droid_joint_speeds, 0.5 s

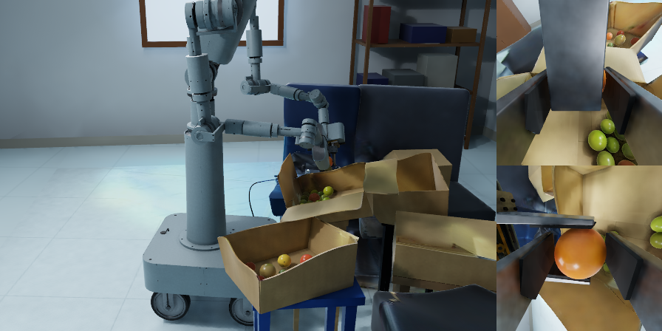R joints 118 -91 -83 -83 44 79 -12, 485 -124 342, 26 68 -69, 10 -72 -68, 52. L joints -117 -100 133 -79 -41 51 78, 485 -119 338, 6 -83 -56, -96 10 -27, 47. Base. Head -24 71. Camera 390 -2062 1027, -11 93 -34, 99 11 0

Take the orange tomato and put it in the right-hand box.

[0.00, 0.00, 0.00, 0.00, -0.01, 0.00, 0.00, 0.53, 0.00, 0.00, 0.00, 0.00, 0.00, 0.00, 0.00, 0.50, 0.000, 0.000, 0.000, 0.00, 0.00]
